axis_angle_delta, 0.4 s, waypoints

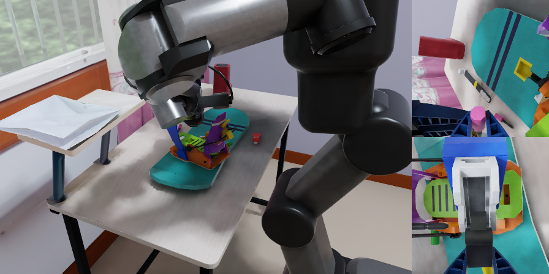R 385 -86 140, -31 40 -86, 88 -22 -42, 19. L 329 -33 170, 4 -90 -44, -30 41 -86, 11. Camera -64 816 601, 35 -79 -50, -91 -41 0

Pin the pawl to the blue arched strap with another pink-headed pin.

right position: -0.3 0.6 -0.7; rotation: 0.13 0.75 0.64 0.3; gripper: 0.0
left position: 0.0 0.0 0.0; rotation: -0.13 -0.80 0.59 0.1; gripper: 0.0
